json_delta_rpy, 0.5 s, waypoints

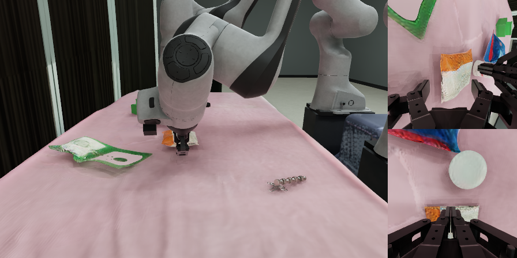R 578 126 55, 1 0 -100, -99 -17 0, 1. L 554 257 48, 13 -78 -61, 12 -60 79, 64. Camera 470 911 266, 7 -95 -30, -100 -8 0

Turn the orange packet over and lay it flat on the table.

{"right": {"position": {"x": 4.0, "y": 0.3, "z": -26.0}, "rotation": {"roll": 0.0, "pitch": 0.4, "yaw": 0.1}, "grip": 0.00}, "left": {"position": {"x": 4.4, "y": -5.7, "z": -2.0}, "rotation": {"roll": 0.2, "pitch": -0.2, "yaw": -0.2}}}
